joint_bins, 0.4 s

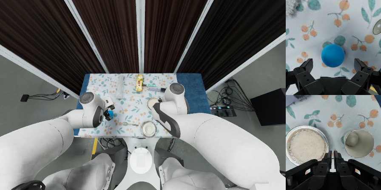R joints 12 -2 -3 -151 -2 150 -2, 426 -184 113, 2 -2 -100, -53 -85 0, 6. L joints 13 -8 -15 -164 -6 156 16, 357 250 85, 0 0 -100, -83 -56 0, 85. Camera 192 -28 881, 38 2 -92, 6 -100 0

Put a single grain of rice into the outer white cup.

116 115 114 121 127 121 104 0 128 128 128 128 128 128 128 254
